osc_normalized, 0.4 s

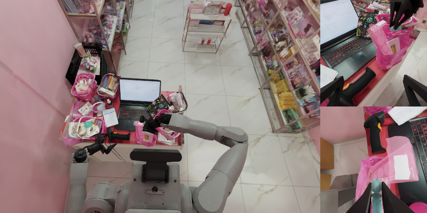R 442 96 205, -6 66 -75, 98 -12 -18, 16. L 347 307 240, 61 -67 -43, -74 -68 0, 89. Camera 30 -6 1318, 48 -1 -88, 3 -100 2

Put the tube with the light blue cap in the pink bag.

[-0.103, 0.082, -0.063, -0.010, 0.039, 0.014, 0.81, 0.000, 0.000, 0.000, 0.000, 0.000, 0.000, -0.99]
